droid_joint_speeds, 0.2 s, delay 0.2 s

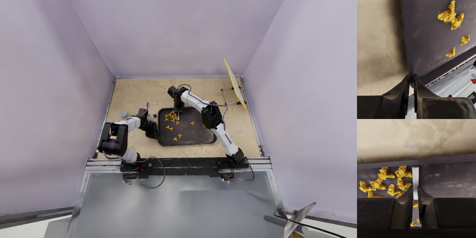R joints 40 147 131 -67 4 43, 370 28 18, 12 3 -99, -6 -100 -4, 8. L joints -10 89 37 -31 30 -14, 187 176 23, 1 -52 -85, 3 -85 52, 8. Camera -153 43 962, 45 -1 -89, -3 -100 0

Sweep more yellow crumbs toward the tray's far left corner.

[0.01, 0.06, 0.27, -0.22, 0.07, -0.04, 1.00, 0.00, 0.00, 0.00, 0.00, 0.00, 0.00, 1.00]
